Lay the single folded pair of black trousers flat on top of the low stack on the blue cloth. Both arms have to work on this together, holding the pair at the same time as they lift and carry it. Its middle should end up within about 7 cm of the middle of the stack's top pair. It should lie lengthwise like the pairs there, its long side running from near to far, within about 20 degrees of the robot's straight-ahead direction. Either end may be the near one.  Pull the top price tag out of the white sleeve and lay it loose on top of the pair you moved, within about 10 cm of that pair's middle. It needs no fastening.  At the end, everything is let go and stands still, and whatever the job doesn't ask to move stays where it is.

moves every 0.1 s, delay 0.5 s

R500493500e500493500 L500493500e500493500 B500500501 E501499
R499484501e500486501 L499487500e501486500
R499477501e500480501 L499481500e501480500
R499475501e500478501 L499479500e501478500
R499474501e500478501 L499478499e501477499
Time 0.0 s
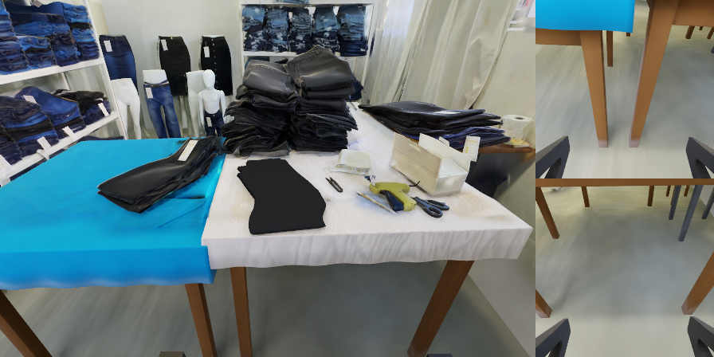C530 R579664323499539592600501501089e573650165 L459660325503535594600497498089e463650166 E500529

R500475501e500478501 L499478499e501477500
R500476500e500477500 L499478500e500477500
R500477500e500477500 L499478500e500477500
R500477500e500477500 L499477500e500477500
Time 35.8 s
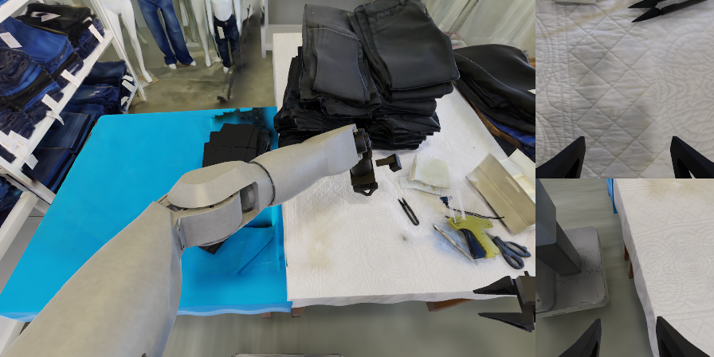C555 R612657273430570513518500598041e644608158 L579679361541591496492500400065e475602297 E500555

hold
hold
hold
B502496501
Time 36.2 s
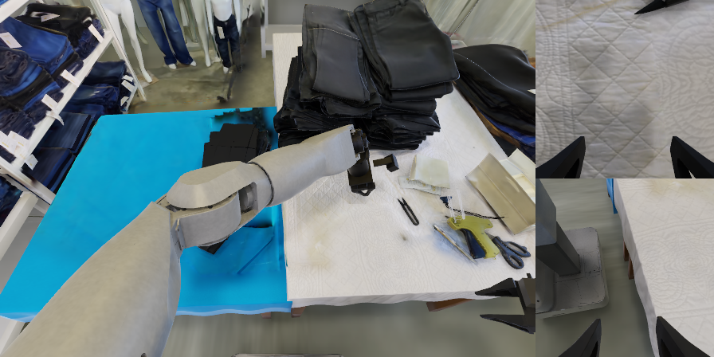C555 R613657272430570513518500598041e642609157 L577680362540591497493499400065e475602296 E500555

B504491501
B505486500
B506482500
B507481500
B507481500
B507481500
B506481500
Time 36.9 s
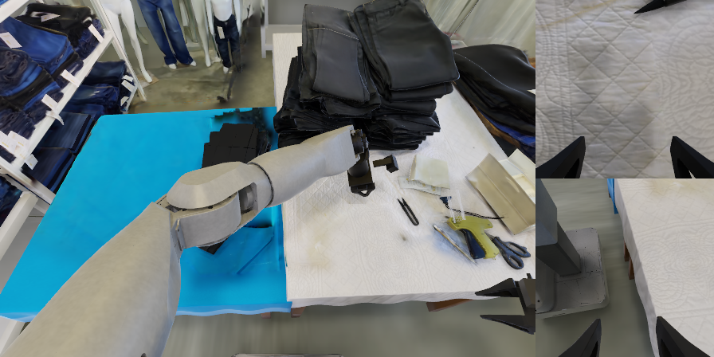C555 R613657272429570513518500598041e643609157 L577681362540591496493499400065e475602296 E500555

B506481500
B506481500
B506481500
B507481500
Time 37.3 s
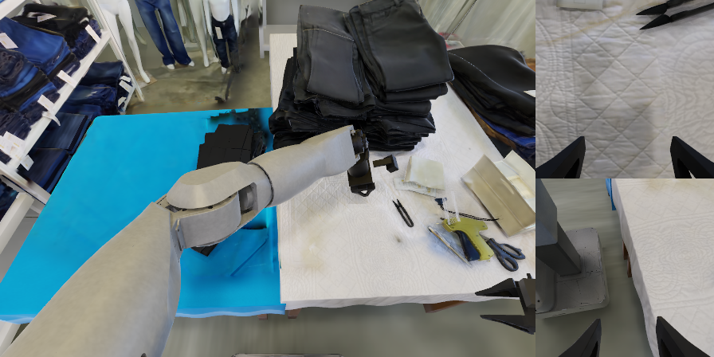C555 R613657272429570513518500598041e642609157 L577681362540591496493499400065e475602296 E500555

B507481501
B507480500
B507480500
B506480500
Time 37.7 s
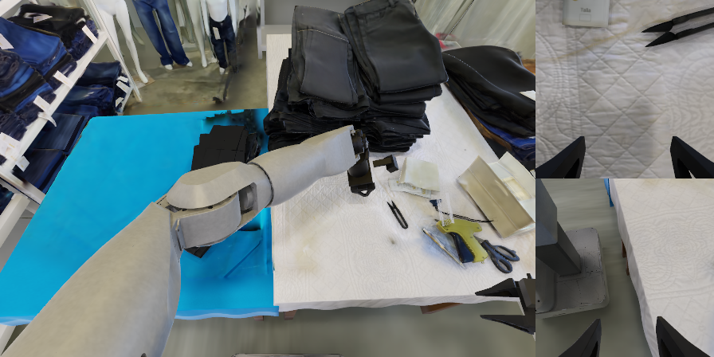C555 R613657272429570513518500598041e642609157 L577681362540591496493499400065e475602296 E500555

B506481500
B506481500
B506481500
B507481500
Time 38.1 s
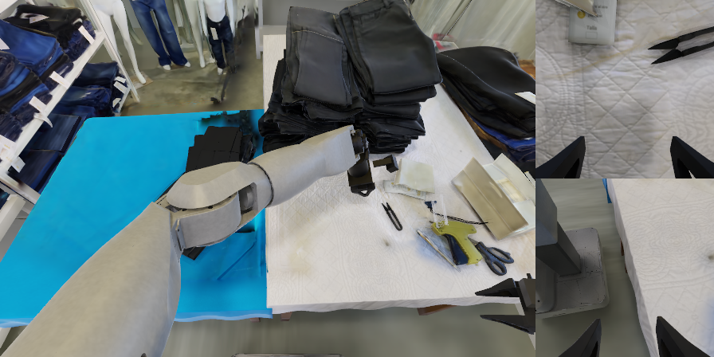C555 R613657272429570513518500598041e642609157 L577681362540591496493499400065e475602296 E500555

B507481500
B507481500
B506481500
B506481500
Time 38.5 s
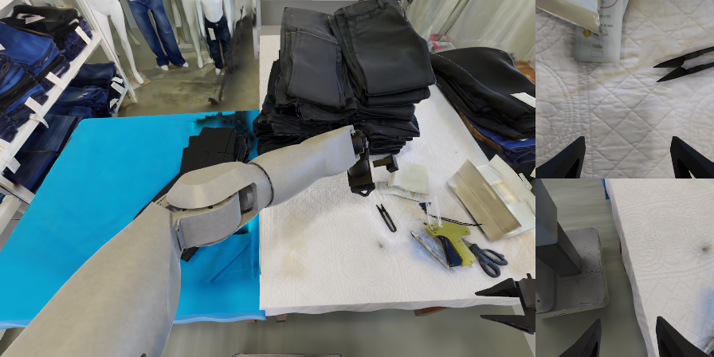C555 R613657272429570513518500598041e642609157 L577681362540591496493499400065e475602296 E500555

B506480500
B506480500
B507480500
B507481500
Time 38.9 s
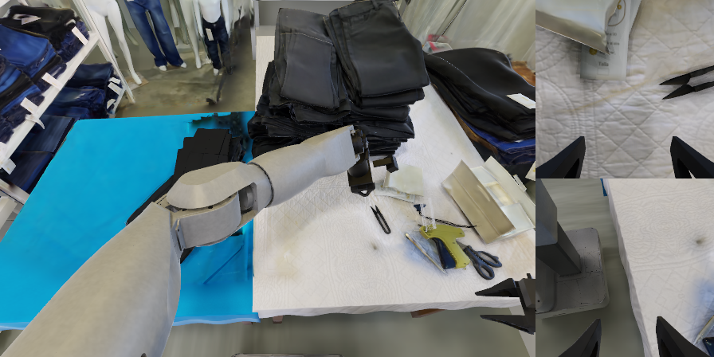C555 R613657272429570513518500598041e642609157 L577681362540591496493499400065e475602296 E500555

B507481500
B507481500
B506481500
B506481500
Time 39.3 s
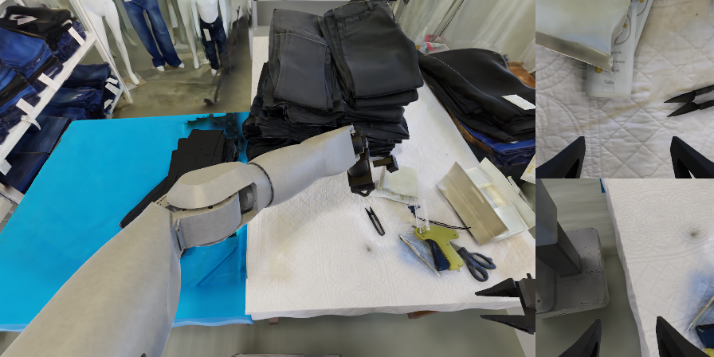C555 R613657272429570513518500598041e642609157 L577681362540591496493499400065e475602296 E500555

B505485500
B504490500
B502495500
hold
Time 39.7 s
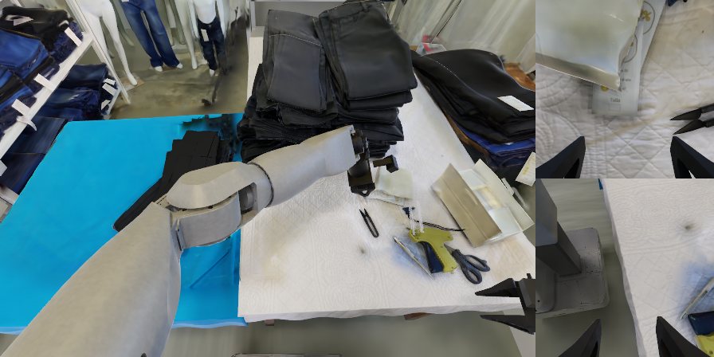C555 R613657272429570513518500598041e642609157 L577681362540591496493499400065e475602296 E500555

hold
hold
L502503500
L504507501500501499500
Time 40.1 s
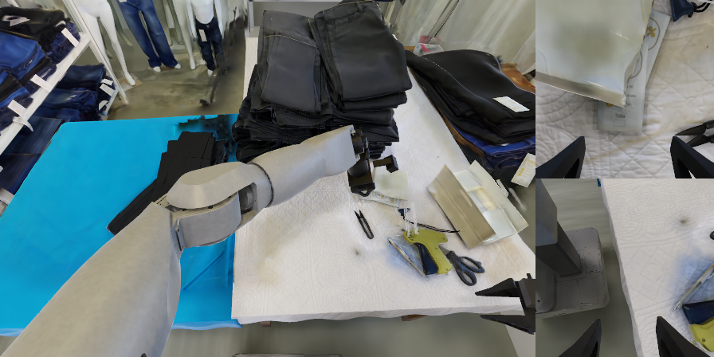C555 R613657272429570513518500598041e642609157 L577681362540591496493499400065e475602296 E500555

L507516503500503499500
L513520501500504499500
L514518499
L512513496
L506509497
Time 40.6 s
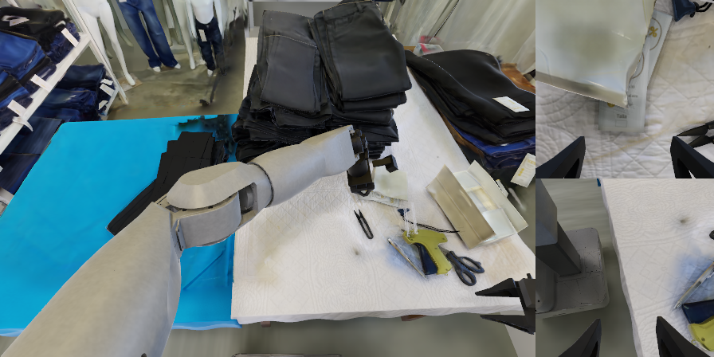C555 R613657272429570513518500598041e642609157 L576682363540591497493500400065e476602296 E500555

L501508500
L501505500
L499502501
L500499500500501500475
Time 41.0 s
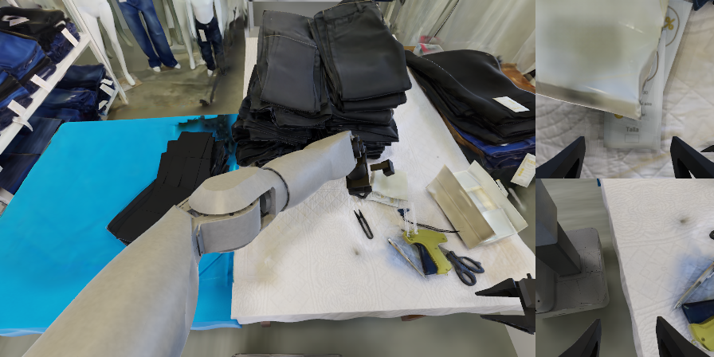C555 R613657272429570513518500598041e642609157 L579689364541591496490500401065e484604294 E500555

L500499500500501500475
L500499500500500500486
L499499501500500501493
L499499500500500500493
